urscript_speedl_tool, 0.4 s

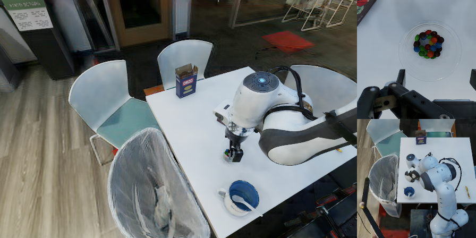R 205 569 351, 7 99 12, -1 12 -99, 88. Camera 672, 1 76 65, 100 -2 0

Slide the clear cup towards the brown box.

speedl(in_tool([-0.018, 0.020, -0.003, 0.08, 0.10, 0.99]), a=5)
rq_move(0)
